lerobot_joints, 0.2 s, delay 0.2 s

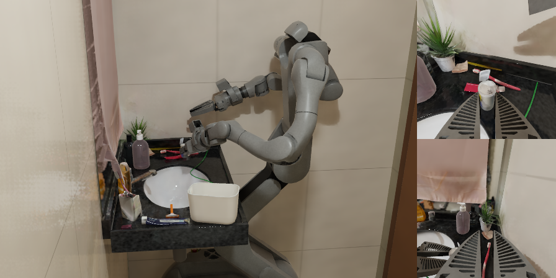R joints -146 3 10 -167 -1 -36 9, 390 -278 213, 93 -3 -37, 1 -100 9, 24. L joints 72 30 47 -116 -21 41 -18, 437 -178 60, 33 -79 -52, -92 -39 1, 30. Camera 534 1786 836, -10 -93 -34, -99 10 0
{"right_j1.pos": -145.9, "right_j2.pos": 2.9, "right_j3.pos": 10.3, "right_j4.pos": -166.7, "right_j5.pos": -0.9, "right_j6.pos": -36.1, "right_j7.pos": 8.6, "right_grip.pos": 20, "left_j1.pos": 71.5, "left_j2.pos": 30.0, "left_j3.pos": 46.5, "left_j4.pos": -116.2, "left_j5.pos": -21.3, "left_j6.pos": 41.2, "left_j7.pos": -18.4, "left_grip.pos": 25}

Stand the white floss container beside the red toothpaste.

{"right_j1.pos": -145.9, "right_j2.pos": 2.9, "right_j3.pos": 10.3, "right_j4.pos": -166.7, "right_j5.pos": -0.9, "right_j6.pos": -36.1, "right_j7.pos": 8.6, "right_grip.pos": 22, "left_j1.pos": 70.9, "left_j2.pos": 28.3, "left_j3.pos": 49.4, "left_j4.pos": -109.7, "left_j5.pos": -18.9, "left_j6.pos": 35.5, "left_j7.pos": -19.2, "left_grip.pos": 0}
